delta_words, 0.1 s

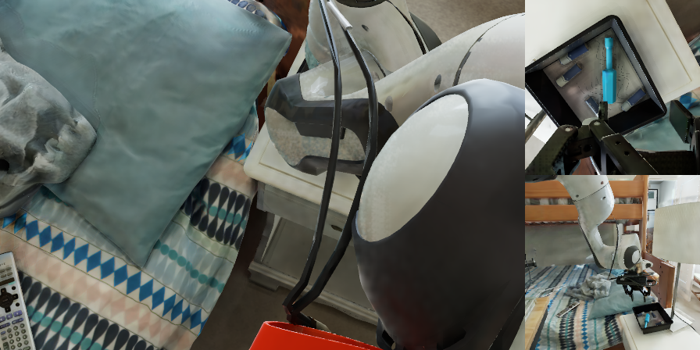R 98 816 476, 3 98 19, -84 13 -53, 60. Camera 1123, 0 91 41, 100 0 0

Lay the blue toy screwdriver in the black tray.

R right 1 away 3 tipaway 0 close 1
